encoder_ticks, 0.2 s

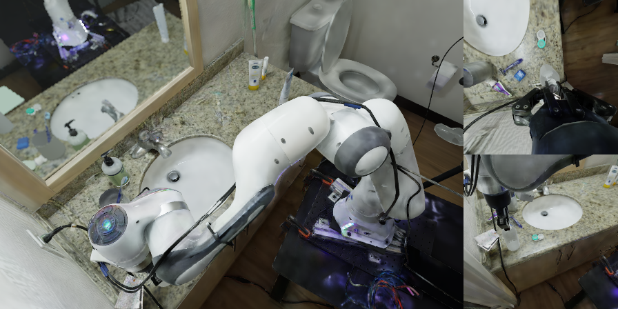R joints 25 34 31 -83 -18 113 -13, 467 528 165, 1 0 -100, -94 34 0, 25. Camera 209 555 974, 27 -46 -85, -87 -50 0
2329,2431,2402,1105,1848,3330,1896,25

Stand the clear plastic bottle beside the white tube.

2297,2379,2414,1104,1875,3280,1867,0
